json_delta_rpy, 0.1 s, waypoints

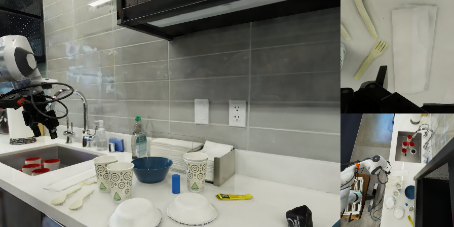R 402 431 194, 25 6 -97, -26 97 0, 84. Camera 109 -438 351, 74 67 -9, 67 -74 -1

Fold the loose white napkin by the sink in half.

{"done": true}
